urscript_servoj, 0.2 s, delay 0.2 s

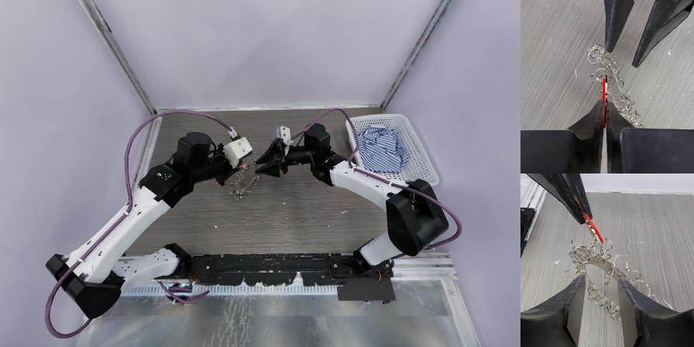R joints 31 90 56 22 -60 -10, 275 33 226, -4 99 -10, 100 4 -1, 32. L joints -35 63 64 -35 13 24, 253 97 258, 53 -66 -54, -84 -50 -22, 3. Camera -112 15 856, 49 2 -87, 0 -100 -3
servoj([0.5480, 1.5765, 0.9836, 0.3819, -1.0435, -0.1769]) # right
rq_move(163) # right
servoj([-0.6092, 1.0945, 1.1198, -0.6098, 0.2285, 0.4171]) # left
rq_move(245) # left

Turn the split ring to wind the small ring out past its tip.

servoj([0.5469, 1.5790, 0.9806, 0.3946, -1.0433, -0.1741]) # right
rq_move(162) # right
servoj([-0.6130, 1.0926, 1.1152, -0.5821, 0.2418, 0.4053]) # left
rq_move(255) # left
